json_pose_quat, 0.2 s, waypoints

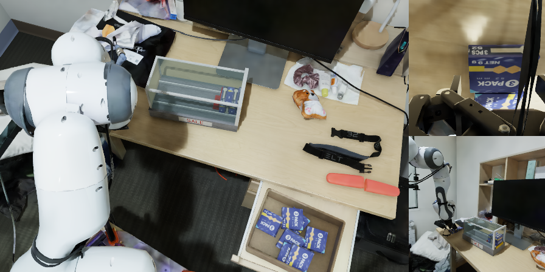R 520 375 22, 48 14 -87, -26 97 1, 88. Camera 49 -212 1122, 39 17 -90, 40 -92 0
{"arm": {"position": [0.520, 0.375, 0.022], "rotation": [0.255, -0.125, 0.958, 0.038], "gripper": 0.088}}

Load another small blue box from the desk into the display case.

{"arm": {"position": [0.517, 0.375, 0.020], "rotation": [0.253, -0.128, 0.958, 0.036]}}
